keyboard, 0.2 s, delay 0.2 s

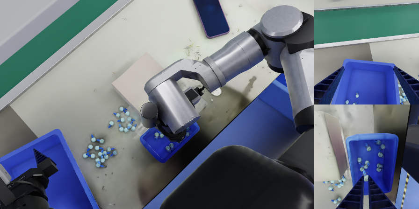R 22 1027 178, 2 100 2, 67 0 -74, 11. L -332 884 70, -45 58 68, 82 -3 57, 103. Camera 1104, 0 97 24, 100 0 0

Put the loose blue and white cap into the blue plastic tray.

R> a1 f21 x7
